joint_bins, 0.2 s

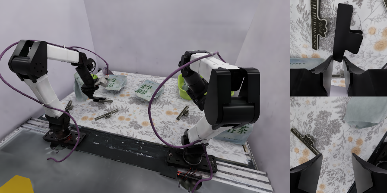R joints 14 66 59 -76 36 79, 198 -328 166, 25 -56 -79, -92 -40 -1, 56. L joints -3 86 59 -57 13 77, 267 288 83, 10 -23 -97, -98 -17 -6, 20. Camera -365 -186 576, 80 17 -57, 20 -98 -1

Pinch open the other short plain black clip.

171 114 96 167 130 99 152 96 143 156 128 119 92 0
